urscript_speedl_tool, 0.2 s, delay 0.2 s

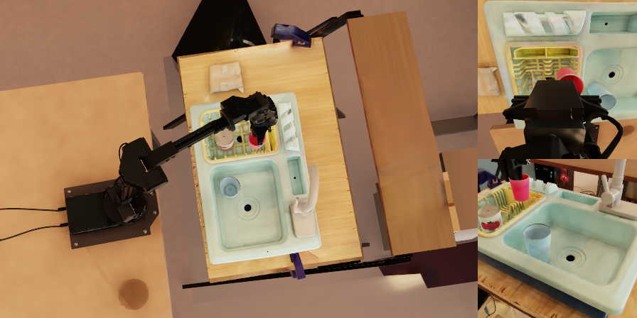R 34 1235 318, -2 99 -10, 13 -10 -99, 7. Camera 1381, -1 98 20, 100 1 0

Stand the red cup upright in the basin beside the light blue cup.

speedl(in_tool([0.000, 0.004, 0.000, 0.00, 0.00, 0.00]), a=5)
rq_move(255)
